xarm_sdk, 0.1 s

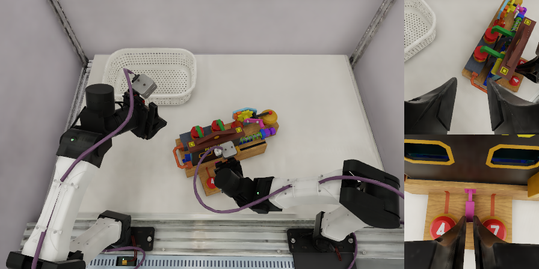R 199 -6 62, 78 33 -53, 39 -92 0, 11. L 257 176 294, 65 -63 -43, -67 -74 7, 41. Camera -182 46 958, 50 1 -86, 1 -100 -1
right.set_servo_cartesian([198.9, -6.0, 61.6, 179.9, -58.1, 23.2])
right.set_gripper_position(104)
left.set_servo_cartesian([257.3, 175.9, 294.4, 170.9, -64.3, -33.8])
left.set_gripper_position(384)

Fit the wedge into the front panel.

right.set_servo_cartesian([210.1, 1.4, 74.3, 182.5, -58.7, 18.3])
right.set_gripper_position(0)
left.set_servo_cartesian([257.3, 175.9, 294.4, 171.1, -64.3, -34.1])
left.set_gripper_position(386)
